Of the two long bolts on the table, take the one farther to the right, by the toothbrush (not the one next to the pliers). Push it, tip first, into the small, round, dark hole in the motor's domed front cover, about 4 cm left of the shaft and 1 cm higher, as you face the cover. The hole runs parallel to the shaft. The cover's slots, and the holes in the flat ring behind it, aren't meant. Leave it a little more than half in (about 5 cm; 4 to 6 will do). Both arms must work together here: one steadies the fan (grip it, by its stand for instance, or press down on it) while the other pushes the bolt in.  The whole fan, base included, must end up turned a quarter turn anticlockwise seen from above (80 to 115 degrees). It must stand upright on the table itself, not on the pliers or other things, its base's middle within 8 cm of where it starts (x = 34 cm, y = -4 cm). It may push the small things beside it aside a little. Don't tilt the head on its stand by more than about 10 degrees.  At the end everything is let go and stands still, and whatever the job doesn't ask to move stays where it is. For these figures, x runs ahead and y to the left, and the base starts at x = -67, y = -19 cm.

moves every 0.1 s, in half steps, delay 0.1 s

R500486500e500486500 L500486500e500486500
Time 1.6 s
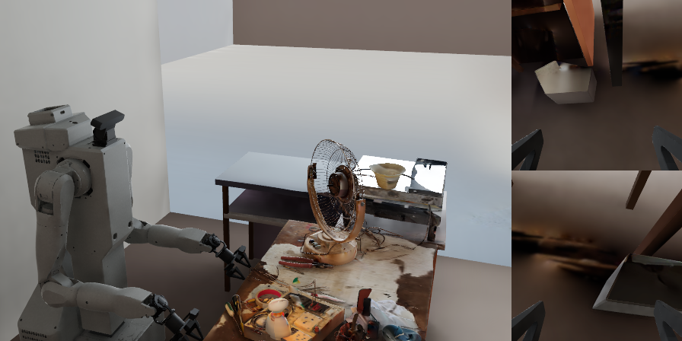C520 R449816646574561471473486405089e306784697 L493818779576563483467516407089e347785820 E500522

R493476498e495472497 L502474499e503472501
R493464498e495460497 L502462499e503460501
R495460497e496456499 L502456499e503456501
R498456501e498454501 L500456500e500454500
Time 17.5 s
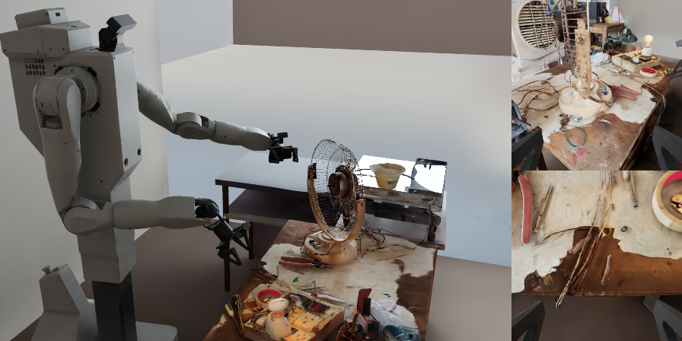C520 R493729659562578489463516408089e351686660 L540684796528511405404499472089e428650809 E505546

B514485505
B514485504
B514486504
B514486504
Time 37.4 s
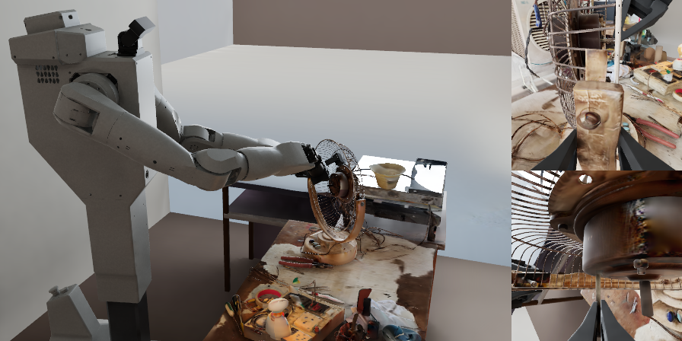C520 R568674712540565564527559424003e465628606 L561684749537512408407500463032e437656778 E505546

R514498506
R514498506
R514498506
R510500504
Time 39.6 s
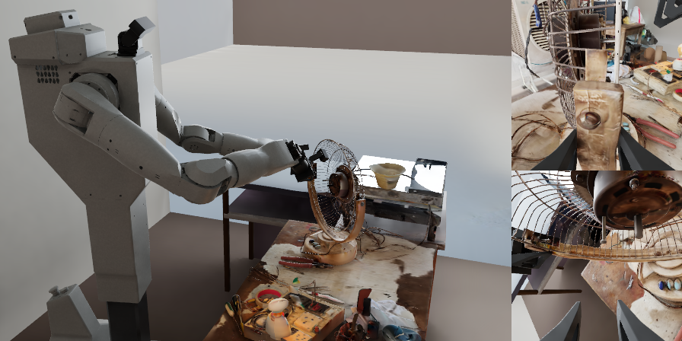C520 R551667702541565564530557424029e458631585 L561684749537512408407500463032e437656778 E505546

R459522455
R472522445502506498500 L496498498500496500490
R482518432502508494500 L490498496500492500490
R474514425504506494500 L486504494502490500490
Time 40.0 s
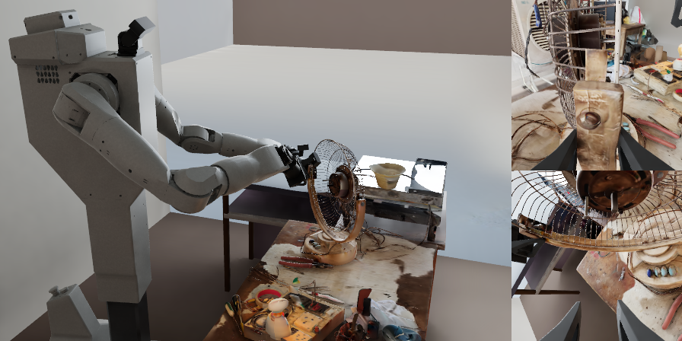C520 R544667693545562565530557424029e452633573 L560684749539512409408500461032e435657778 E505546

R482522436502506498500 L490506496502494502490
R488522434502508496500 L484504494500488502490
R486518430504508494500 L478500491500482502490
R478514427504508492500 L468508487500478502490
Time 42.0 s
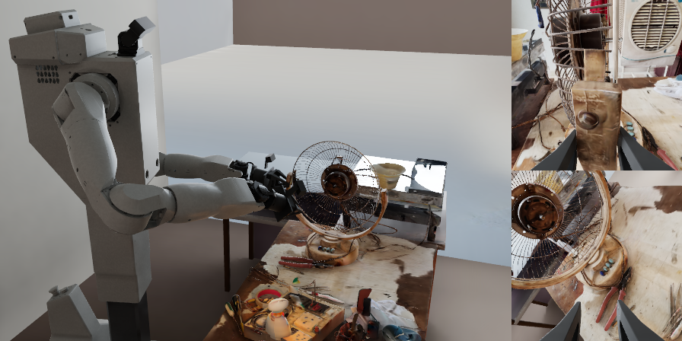C520 R537671639568545558529556422029e420629537 L536684725592512463462502407031e379679764 E505546

R492510502 L476506447496460502490
R492510500 L480506445496460502490
R492508500 L484504444496462502490
R496504502 L488504444496462502490
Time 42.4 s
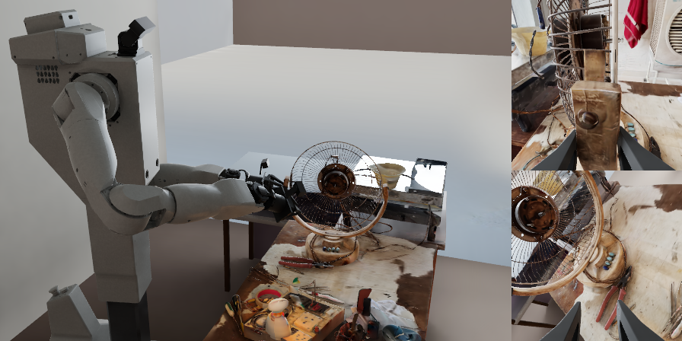C520 R536672640567546558528557423029e419629537 L532684714599511492491503400032e373684742 E505546

L494502442496460502490
L498500438496460502490
L502502440494462502490
L506502448494468502490
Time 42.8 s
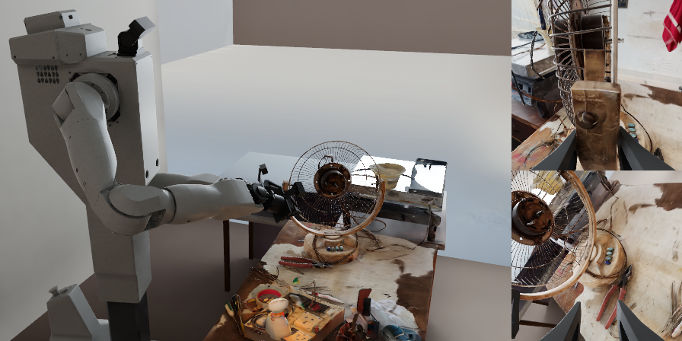C520 R536673640568546558528557423029e419630537 L531684704598511518518503402032e373685723 E505546

L505502460496476502490e529498461
L505502466496482500490e532498485
L507500470496486500490
L507500478496488498490
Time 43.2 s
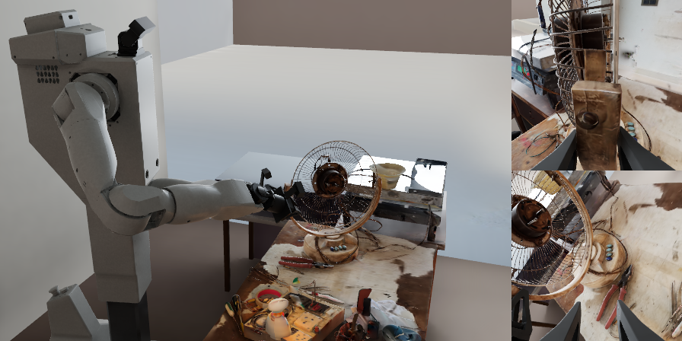C520 R536673640567546558528557423029e419630537 L532684698594511531531503405032e378685713 E505546

L505504480496488500490
Re500494498 L502504486496492502490e520500505
L502502486496492500490e518500505
R500496500 L500502488
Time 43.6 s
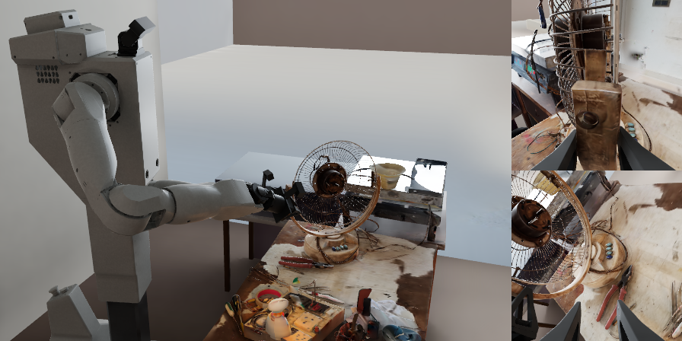C520 R536673640567546558528557423029e419630537 L533684695592512538538502407032e381685711 E505546

R504490500e502494498 L502500494e508500508
R502492500 L502504492498496500490
R502494500e500496498 L502504492e514500508
L502504488496494500490
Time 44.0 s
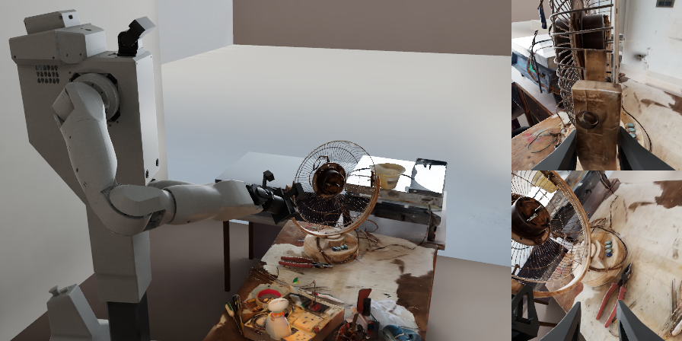C520 R536674640567546558528557423029e419630537 L534684694591511540540502408032e383685712 E505546

Re500498500 L502504492496496502490e512498502
L502504490496494502490
L500504492
L500504494
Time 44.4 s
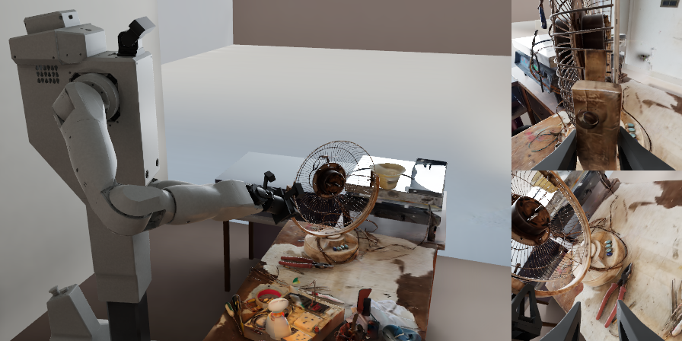C520 R536674640567546558528557423029e419630537 L534684693590511542542502409032e385685712 E505546

L498504498
L498504498
L498504498
L498504498
L498504498
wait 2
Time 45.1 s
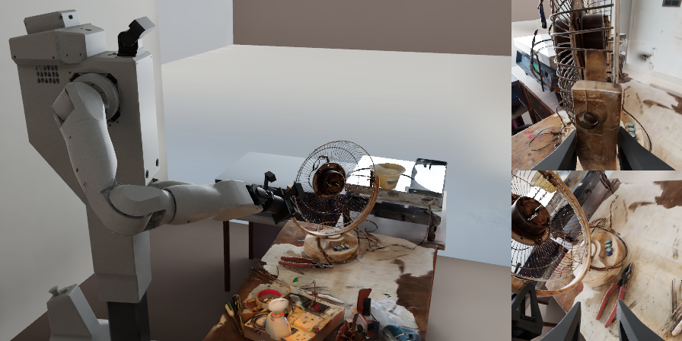C520 R536674640567546558528557423029e419630537 L534684692590512543543502410032e385685711 E505546

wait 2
L498500500498502500540
L498500498498502500540
L482496491502516500540
L465486483508528498520
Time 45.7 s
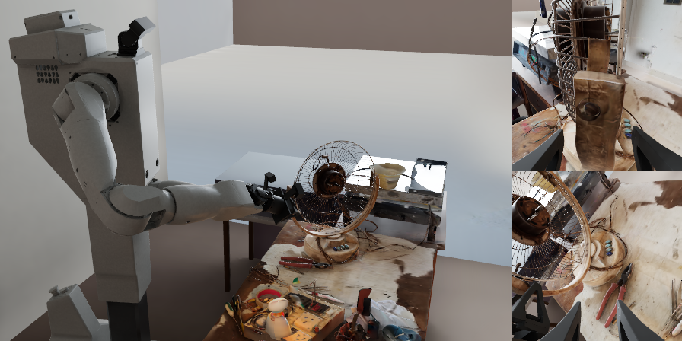C520 R536674640567546558528557423029e419630537 L534686691590515541542498409062e384685712 E505546

L451488479504530498505e437500538
L456494495506522500500e443498532
L462496497504514500500
L472490489504514500500
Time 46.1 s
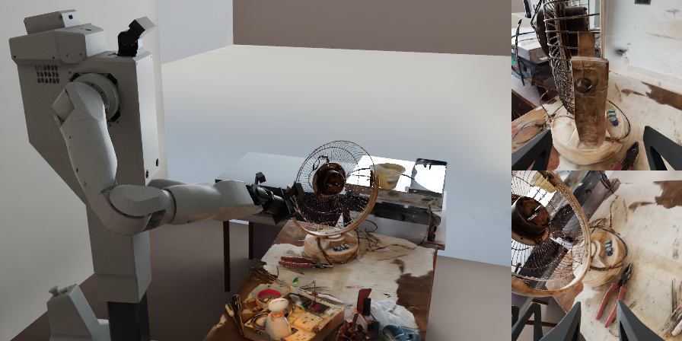C520 R536674640567546558528557423029e419630537 L525685687596515525526498403074e375685718 E505546

L480486491504514498500
L484488498504510498500
L486492500506508498500
L486494496504510500500
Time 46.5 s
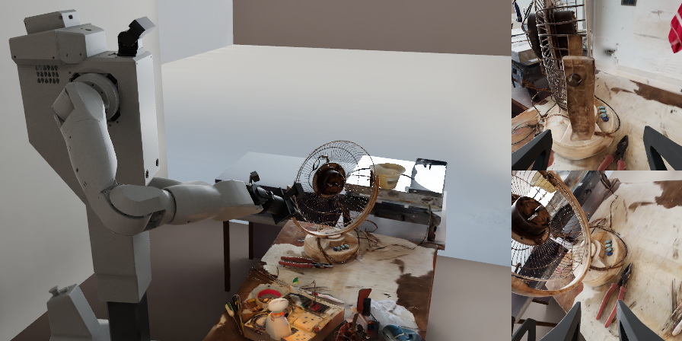C520 R536674640567546558528557423029e419630537 L521684685597513519520499402074e371685721 E505546

L486492494504510500500
L486490494504510498500
L488494496504508498500
L494494500504506500500
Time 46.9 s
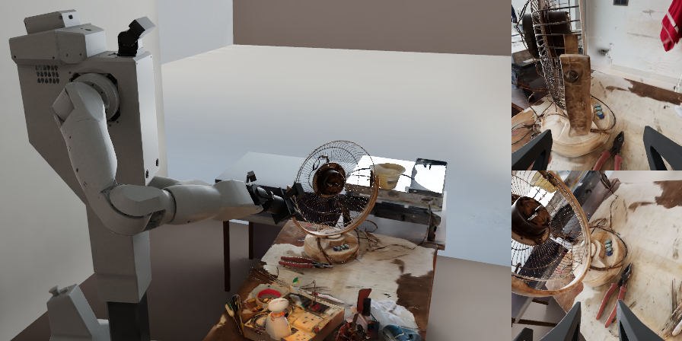C520 R536674640567546558528557423029e419630537 L519683684598513515515499401074e369685723 E505546

L500494502
L502492500
L502492502
L502492502
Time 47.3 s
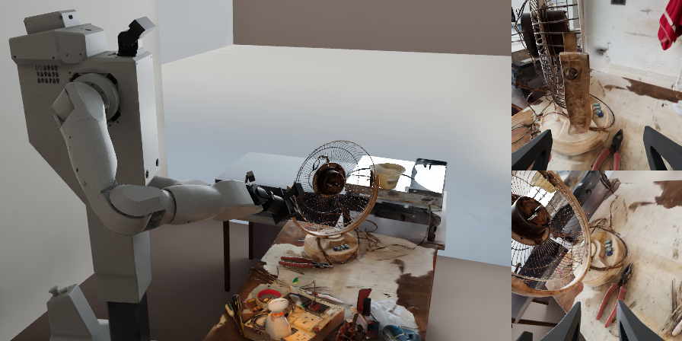C520 R536674640567546558528557423029e419630537 L518683683598514513514499401074e368685725 E505546

L502494502
L502496500
hold
hold
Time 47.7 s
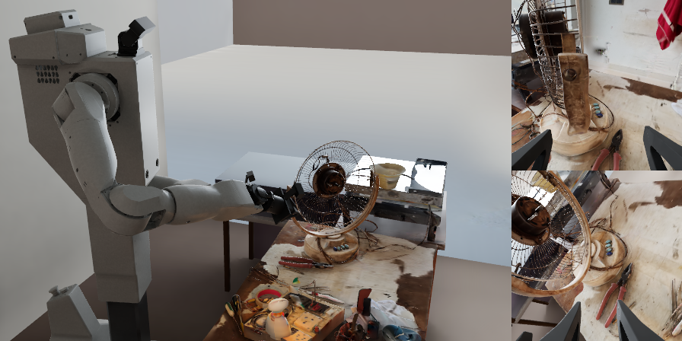C520 R536674640567546558528557423029e419630537 L518683684598514513513500401074e368685725 E505546

hold
hold
hold
hold
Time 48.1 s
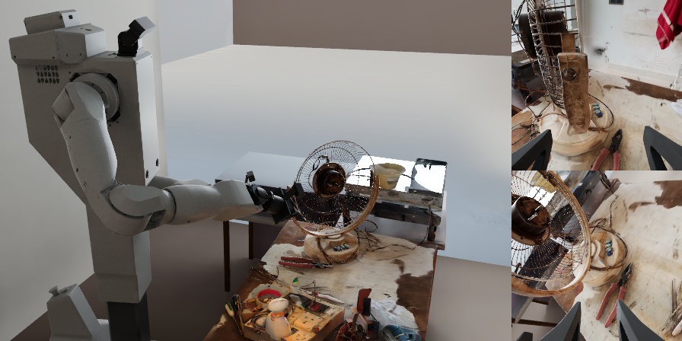C520 R536674640567546558528557423029e419630537 L518683683598514513513500401074e368685725 E505546

hold
hold
hold
hold
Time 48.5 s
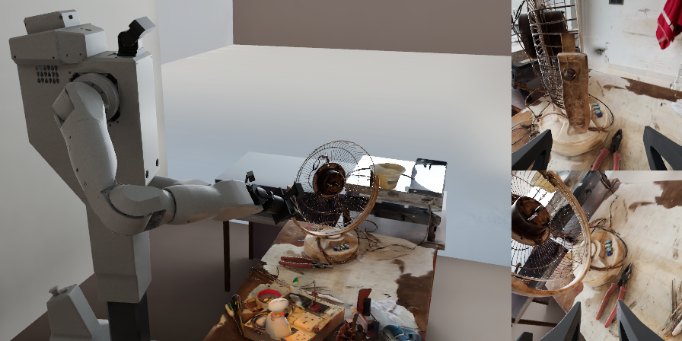C520 R536674640567546558528557423029e419630537 L518683683598514513513500401074e368685725 E505546

hold
hold
hold
hold
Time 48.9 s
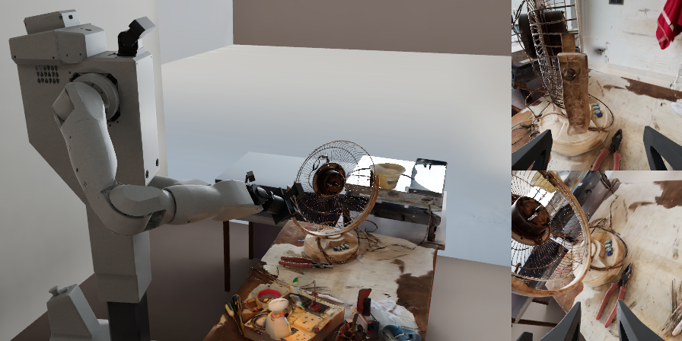C520 R536674640567546558528557423029e419630537 L518683683598514513513500401074e368685725 E505546

done
